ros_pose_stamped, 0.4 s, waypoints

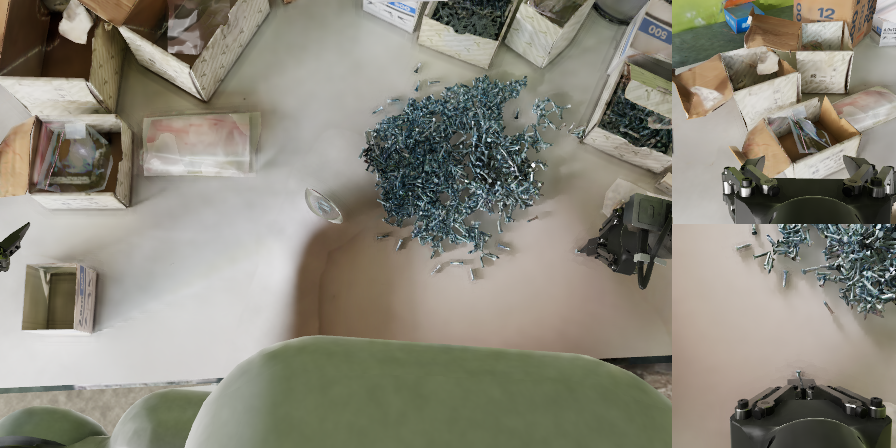R 318 -369 10, 3 20 -98, 99 -11 0, 2. L 288 464 145, 75 -28 -61, -37 -93 -3, 89. Camera 107 -3 1021, 22 2 -98, 7 -100 0
right_pose: {position: {x: 0.3183, y: -0.3688, z: 0.0097}, orientation: {x: -0.740, y: -0.666, z: -0.075, w: 0.065}}
right_gripper: {position: 0.0020}
left_pose: {position: {x: 0.2876, y: 0.4639, z: 0.1451}, orientation: {x: 0.879, y: -0.173, z: 0.438, w: 0.071}}
left_gripper: {position: 0.0894}

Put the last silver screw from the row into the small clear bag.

right_pose: {position: {x: 0.3158, y: -0.3671, z: 0.0289}, orientation: {x: -0.719, y: -0.689, z: -0.072, w: 0.059}}
right_gripper: {position: 0.0000}
